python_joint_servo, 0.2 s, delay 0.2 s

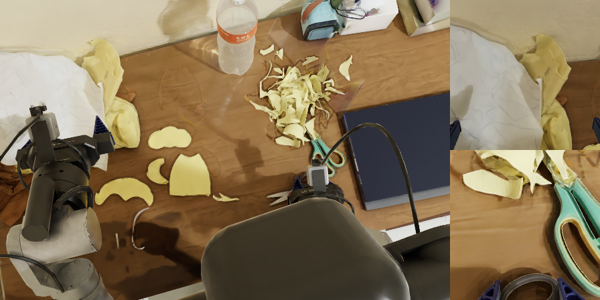R joints 11 -40 56 -114 41 60 -1, 213 -215 16, 67 -12 -73, -18 -98 0, 45. L joints -8 8 8 -137 15 83 93, 439 226 278, 80 -11 -59, -14 -99 0, 103. Camera 141 19 1183, 17 -6 -98, -33 -94 0
right.servo_j([0.200, -0.690, 0.976, -1.983, 0.716, 1.053, -0.020])
right.gripper.move(0.045)
left.servo_j([-0.133, 0.147, 0.145, -2.385, 0.259, 1.453, 1.626])
left.gripper.move(0.103)

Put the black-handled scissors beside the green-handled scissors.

right.servo_j([0.199, -0.692, 0.976, -1.986, 0.703, 1.056, -0.027])
right.gripper.move(0.058)
